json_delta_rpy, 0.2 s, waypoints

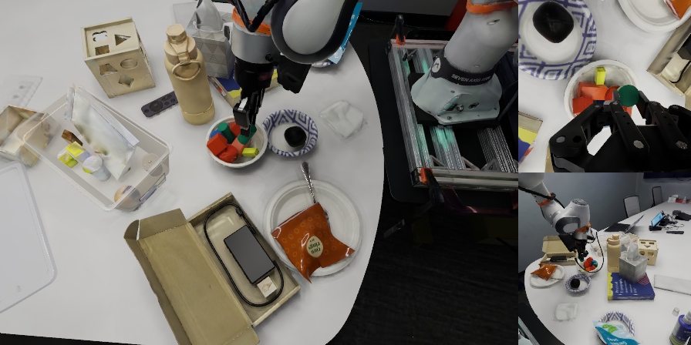R 495 199 138, 9 28 -96, 25 92 29, 29. Camera 440 581 666, 4 -45 -89, -100 -8 0

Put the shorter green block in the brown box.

{"arm": {"position": {"x": -17.5, "y": -5.5, "z": 13.7}, "rotation": {"roll": 0.1, "pitch": 1.2, "yaw": -0.5}, "grip": 0.01}}
